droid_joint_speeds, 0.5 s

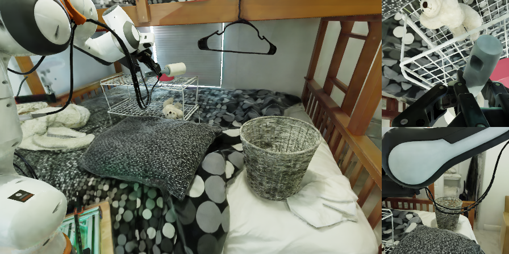R joints 50 13 6 -98 -25 144 56, 467 606 401, 49 33 -81, -30 93 20, 24. Camera 247 -357 623, 32 81 -49, 92 -40 -5

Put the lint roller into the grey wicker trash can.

[-0.05, -0.12, -0.02, -0.14, 0.08, 0.02, 0.10, 1.00]
